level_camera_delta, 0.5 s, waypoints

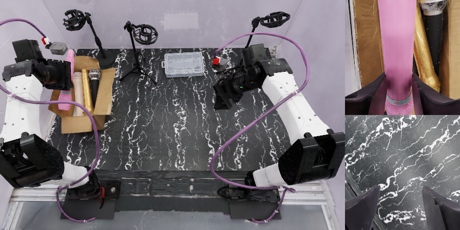R 164 635 415, -61 76 22, 57 21 80, 59. L -416 612 483, -4 77 64, 99 10 -6, 33. Camera 834, -1 87 49, 100 2 0

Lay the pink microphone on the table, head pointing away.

R458481476485471497501 L657502418520548540467
